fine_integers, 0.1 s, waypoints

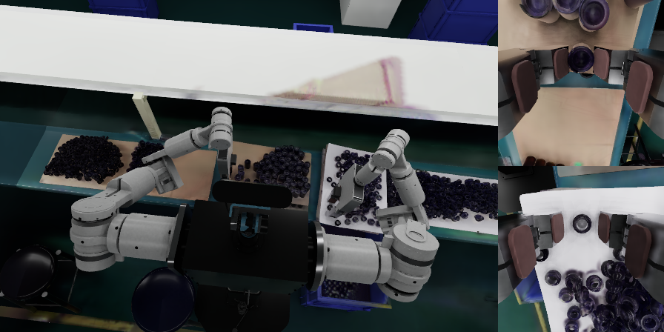R 316 -344 90, 2 10 -99, 98 -17 0, 55. L 420 129 86, 0 -1 -100, -100 1 0, 32. Camera -184 -2 1309, 48 3 -88, 10 -99 2
31634,-34368,9046,-23538,-19766,-1211,5495,41976,12856,8564,22054,-22288,94,3235

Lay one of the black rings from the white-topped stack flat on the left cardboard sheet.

31695,-34339,9083,-23560,-19758,-1293,5395,41937,12928,8896,22235,-22257,176,3124
